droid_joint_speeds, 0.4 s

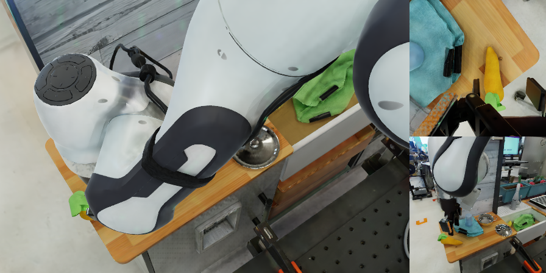R joints 12 50 16 -105 -28 151 -6, 540 297 107, -1 -1 -100, -79 61 0, 57. Camera 196 341 928, 38 -24 -89, -54 -84 0

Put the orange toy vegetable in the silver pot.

[0.00, 0.01, 0.01, 0.02, 0.01, -0.03, 0.00, 0.33]
